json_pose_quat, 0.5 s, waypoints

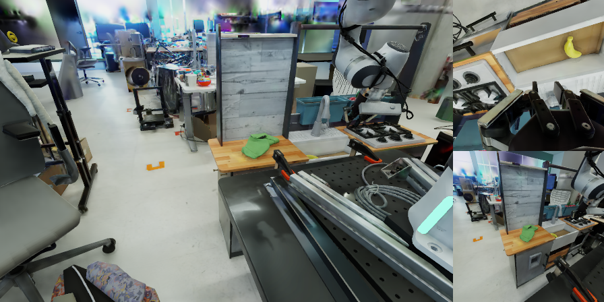R 599 -336 128, 38 -13 -92, 32 95 0, 30. Camera -139 415 497, 85 -22 -49, -25 -97 0
{"arm": {"position": [0.599, -0.336, 0.128], "rotation": [0.201, 0.161, 0.966, -0.033], "gripper": 0.030}}

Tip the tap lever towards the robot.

{"arm": {"position": [0.601, -0.340, 0.137], "rotation": [0.224, 0.169, 0.959, -0.035]}}
